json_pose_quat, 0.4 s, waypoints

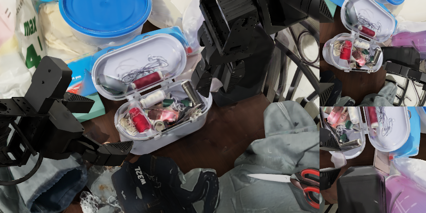R 595 -162 106, 15 -4 -99, -1 -100 4, 35. L 572 38 98, 27 -71 -64, -93 -36 0, 108. Camera 95 123 782, 57 -20 -79, -32 -95 0
{"right": {"position": [0.595, -0.162, 0.106], "rotation": [0.018, 0.997, -0.006, 0.078], "gripper": 0.035}, "left": {"position": [0.572, 0.038, 0.098], "rotation": [0.239, 0.748, -0.512, 0.347], "gripper": 0.108}}

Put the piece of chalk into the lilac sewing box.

{"right": {"position": [0.609, -0.110, 0.090], "rotation": [0.014, 0.985, -0.083, 0.148], "gripper": 0.024}}
